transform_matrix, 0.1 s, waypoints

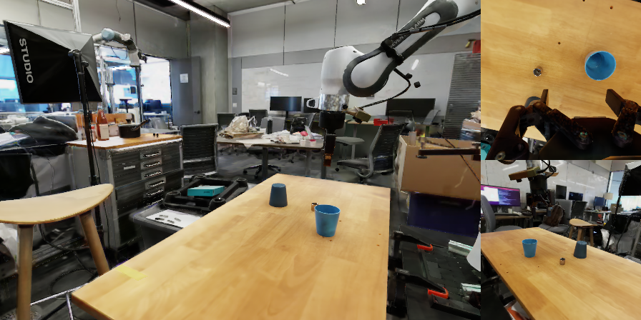R 444 -52 220, 6 -9 -99, -24 97 -11, 87. Camera 252 812 400, 51 -84 -20, -86 -52 0
matrix: -0.969 -0.238 0.061 0.444 -0.243 0.965 -0.093 -0.052 -0.037 -0.105 -0.994 0.220; gripper: 0.087

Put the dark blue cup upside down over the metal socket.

matrix: -0.967 -0.250 0.050 0.519 -0.254 0.964 -0.076 -0.087 -0.030 -0.086 -0.996 0.188
